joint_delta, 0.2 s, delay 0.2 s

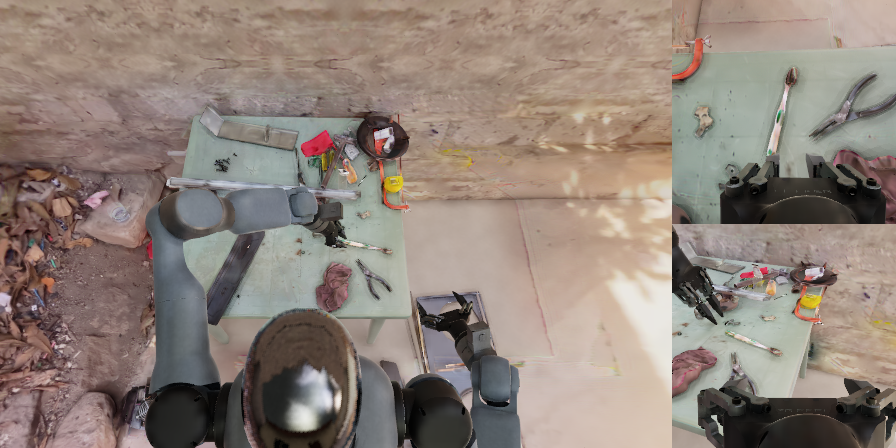R joints -116 72 70 136 25 -29 -31, 305 -328 189, 79 22 -57, 27 -96 1, 103. L joints 139 82 -71 -76 -82 14 25, 518 -85 87, 5 -44 -90, -100 1 -6, 29. Camera -24 -28 1287, 45 -2 -89, -1 -100 2

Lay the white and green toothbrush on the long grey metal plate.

L609580454707638411626501
